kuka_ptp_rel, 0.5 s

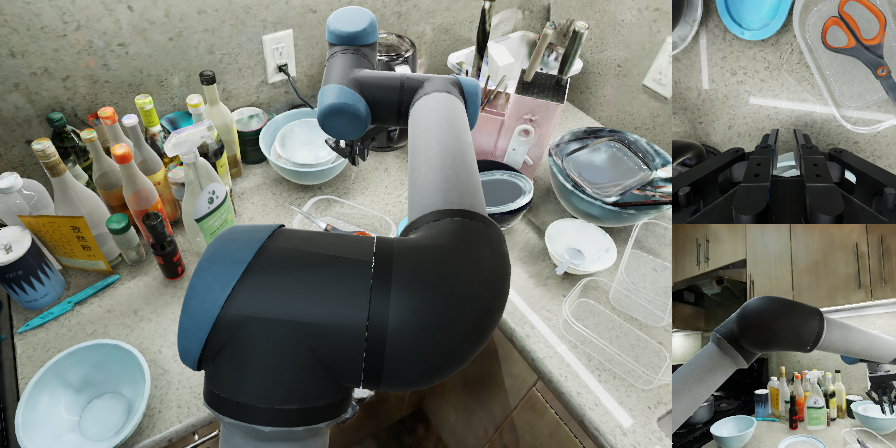R joints -210 -42 53 -110 -93 139, 784 -320 150, 12 -13 -99, -18 97 -14, 15. Camera 143 2 766, 60 -26 -76, -39 -92 0

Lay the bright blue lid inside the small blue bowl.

PTP_REL {A1 -4.01, A2 0.82, A3 0.08, A4 3.81, A5 1.16, A6 28.58}
